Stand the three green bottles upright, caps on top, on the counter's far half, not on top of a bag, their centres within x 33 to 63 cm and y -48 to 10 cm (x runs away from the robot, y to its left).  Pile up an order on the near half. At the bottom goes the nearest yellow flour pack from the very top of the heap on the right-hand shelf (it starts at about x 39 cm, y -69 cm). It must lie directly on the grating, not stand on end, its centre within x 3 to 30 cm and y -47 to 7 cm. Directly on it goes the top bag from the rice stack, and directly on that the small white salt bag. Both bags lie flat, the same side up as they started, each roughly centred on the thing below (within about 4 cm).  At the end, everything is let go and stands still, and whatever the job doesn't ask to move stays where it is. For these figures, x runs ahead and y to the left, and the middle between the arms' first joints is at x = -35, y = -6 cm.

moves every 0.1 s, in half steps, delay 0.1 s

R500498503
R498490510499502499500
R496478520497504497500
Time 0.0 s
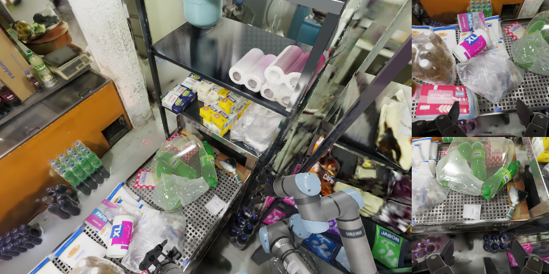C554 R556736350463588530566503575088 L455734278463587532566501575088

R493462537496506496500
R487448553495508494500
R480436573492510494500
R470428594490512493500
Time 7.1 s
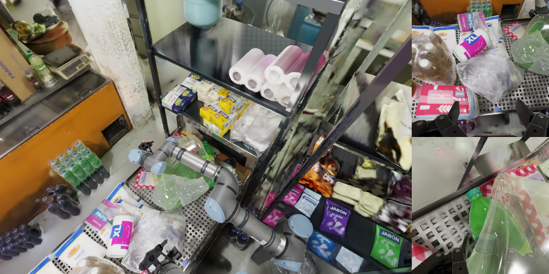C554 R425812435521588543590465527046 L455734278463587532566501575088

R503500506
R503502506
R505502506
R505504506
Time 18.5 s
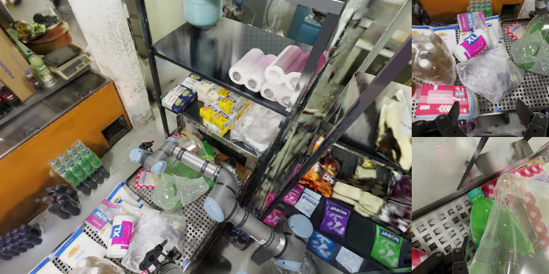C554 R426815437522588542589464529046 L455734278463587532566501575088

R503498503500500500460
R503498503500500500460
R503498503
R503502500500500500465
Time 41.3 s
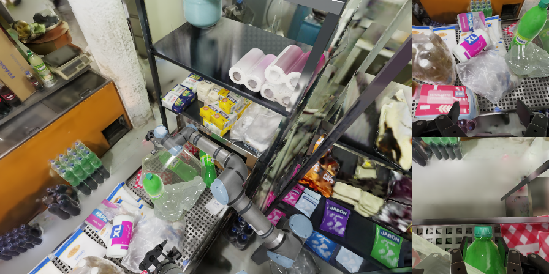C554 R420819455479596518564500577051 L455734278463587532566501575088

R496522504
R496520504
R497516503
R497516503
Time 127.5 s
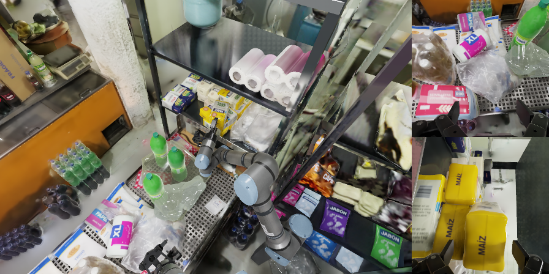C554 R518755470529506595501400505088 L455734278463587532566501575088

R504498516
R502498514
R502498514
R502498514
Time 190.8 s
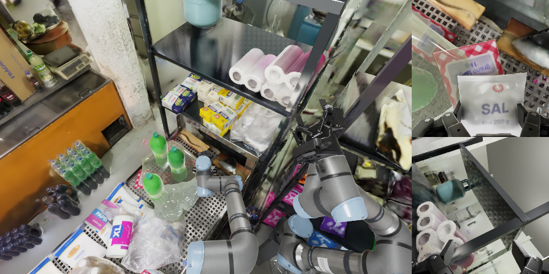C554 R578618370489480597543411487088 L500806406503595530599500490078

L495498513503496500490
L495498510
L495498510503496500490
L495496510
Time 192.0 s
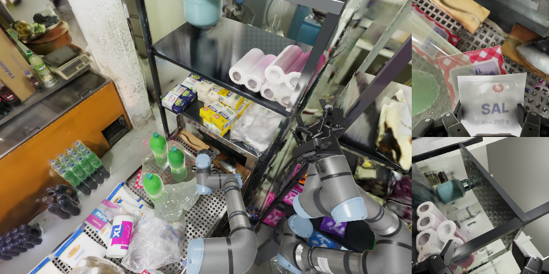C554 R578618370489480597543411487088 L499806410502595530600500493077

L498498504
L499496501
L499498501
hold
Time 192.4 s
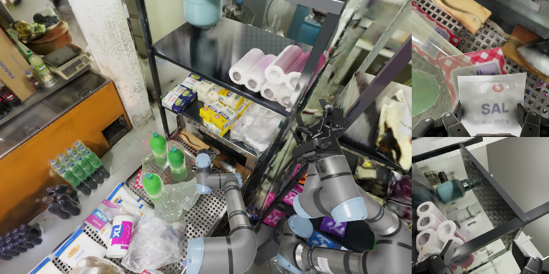C554 R578618370489480597543411487088 L499806410502595531600500494077

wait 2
L500502500
L500504500
L500506500
L500508500
L500510500
L501510499
L501510499
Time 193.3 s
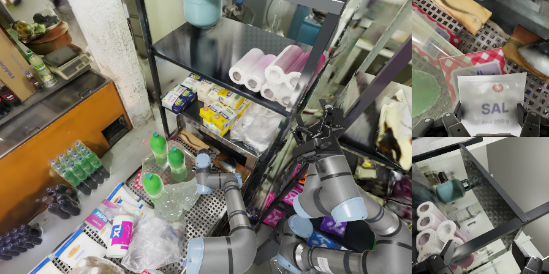C554 R578618370489480597543411487088 L499806410502595531600500495077

L501510499
L501512499
L501512499
L501512499
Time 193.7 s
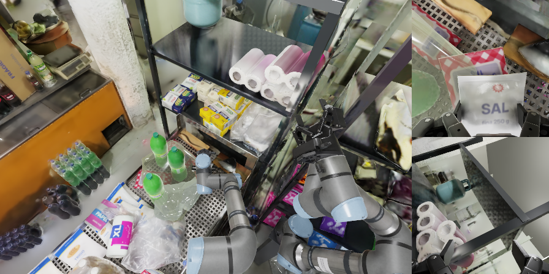C554 R578618370489480597543411487088 L499807411502595531600500495077

L501512499
L501512499
L501510499
L501510499
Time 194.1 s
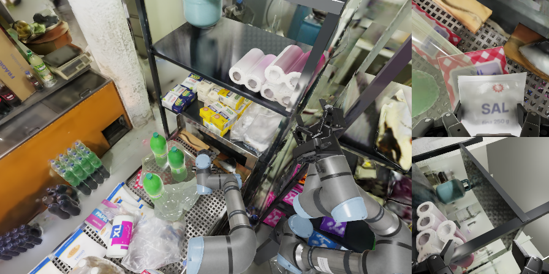C554 R578618370489480597543411487088 L499808411502595531600500495077

L501510499
L500510497
L501508499
L500508497
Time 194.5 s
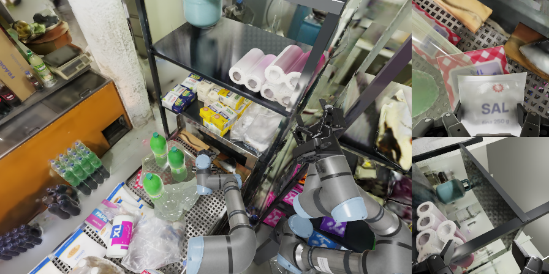C554 R578618370489480597543411487088 L499809411502595531600500495077

L501510499
L501510499
L501510499
L501510499
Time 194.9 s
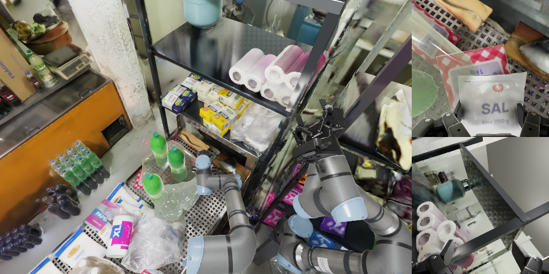C554 R578618370489480597543411487088 L499810410502595531600500495077

L501510499
L501510499
L501510499
L501512499
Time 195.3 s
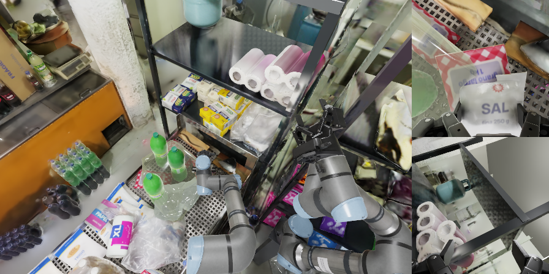C554 R578618370489480597543411487088 L499810411502595531600500495077

L500512497
L500500500
hold
hold
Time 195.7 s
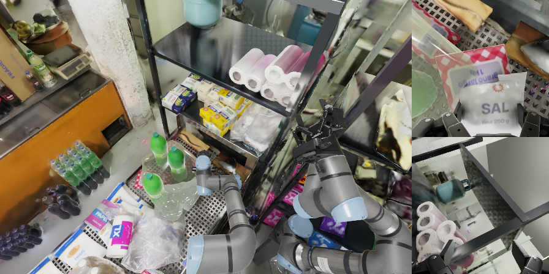C554 R578618370489480597543411487088 L499811411502595531600500495077

hold
hold
L500498500500500500514
L500500500500500500511
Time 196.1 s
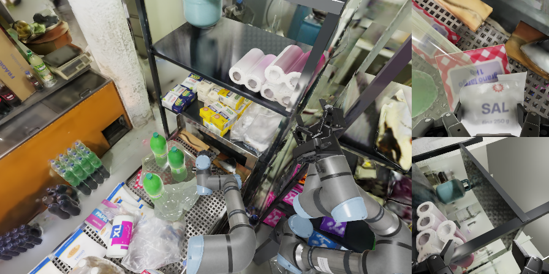C554 R578618370489480597543411487088 L499810411502595531600500495077

L500490500500500500511
L500478500500500500511
L500448500500500500511
L500420497
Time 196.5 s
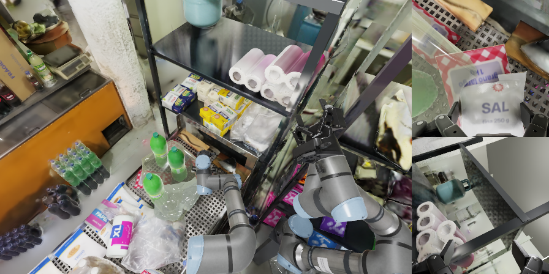C554 R578618370489480597543411487088 L499810411502595530600500495088

L499394482
L498380466
L497374440
L496374422
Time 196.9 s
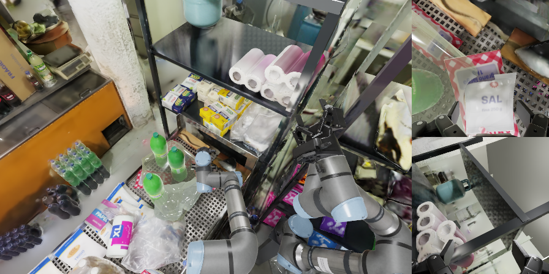C554 R578618370489480597543411487088 L498799409502595530600500495088

L495376406
L495382395
L497410418
L498440442
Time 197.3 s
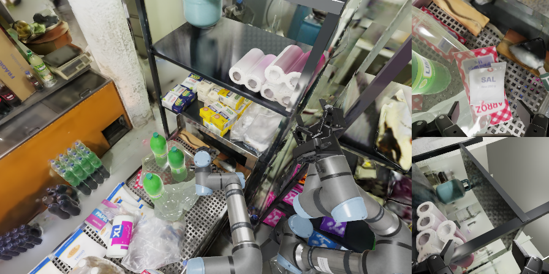C554 R578618370489480597543411487088 L498785400502595531600500495088

L498466466
L499484482
L500494492
L502498496
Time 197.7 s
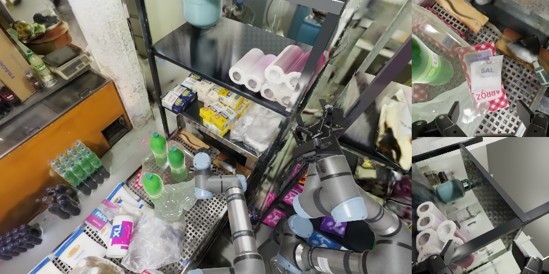C554 R578618370489480597543411487088 L498778394502595531600500495088

hold
hold
hold
hold
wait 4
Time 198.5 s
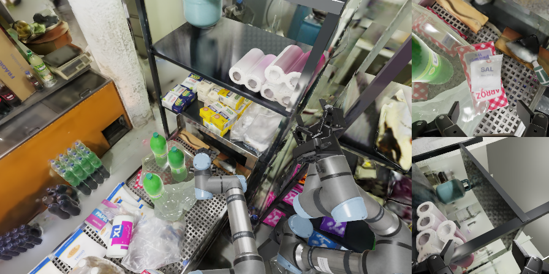C554 R578618370489480597543411487088 L498778393502595531600500495088

hold
hold
hold
hold
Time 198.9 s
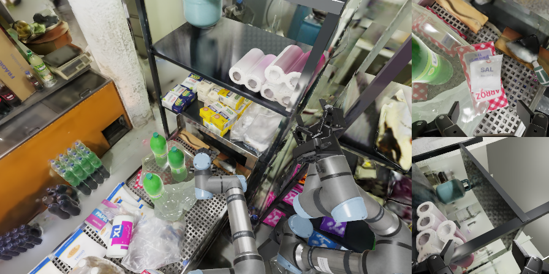C554 R578618370489480597543411487088 L498778393502595531600500495088

hold
hold
hold
hold
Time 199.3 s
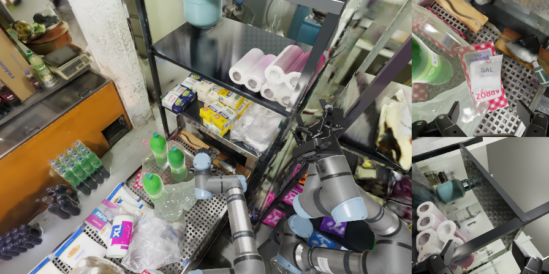C554 R578618370489480597543411487088 L498778393502595531600500495088

hold
hold
hold
hold
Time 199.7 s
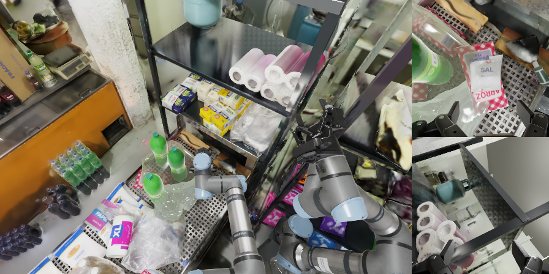C554 R578618370489480597543411487088 L498778393502595531600500495088

done
